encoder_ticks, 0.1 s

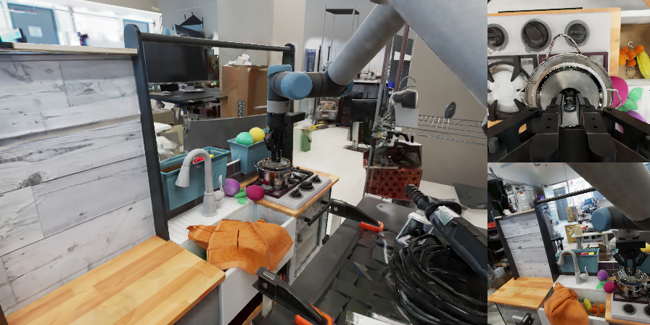R joints -215 -37 75 -128 -90 145, 689 -322 245, 0 0 -100, 0 100 0, 16. Camera 181 459 550, 61 -72 -34, -76 -65 0
-400,1627,2899,597,1022,3694,16

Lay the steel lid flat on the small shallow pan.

-400,1630,2901,592,1022,3694,31
